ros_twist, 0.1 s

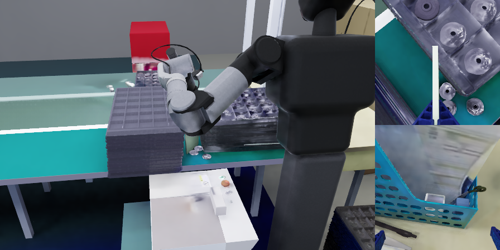R 444 -334 235, 79 19 -58, 26 -97 4, 103. L 278 369 226, 51 -37 -78, -64 -76 -6, 5. Camera -939 559 813, 87 -11 -48, -13 -99 0

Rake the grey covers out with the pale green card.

right_twist: {linear: {x: 0.000, y: 0.000, z: 0.000}, angular: {x: 0.00, y: 0.00, z: 0.00}}
right_gripper: {position: 0.103}
left_twist: {linear: {x: -0.107, y: 0.004, z: 0.003}, angular: {x: 0.02, y: -0.02, z: 0.00}}
left_gripper: {position: 0.000}
